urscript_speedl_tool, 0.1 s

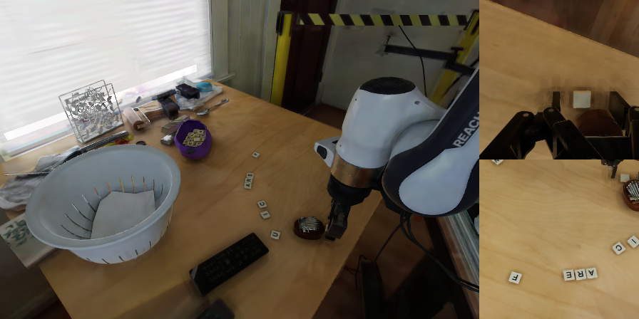R 221 501 369, 1 100 1, -35 1 -94, 54. Camera 516, 1 64 77, 100 -2 0

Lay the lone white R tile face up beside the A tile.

speedl(in_tool([0.000, 0.000, 0.000, 0.00, 0.00, 0.00]), a=5)
rq_move(97)
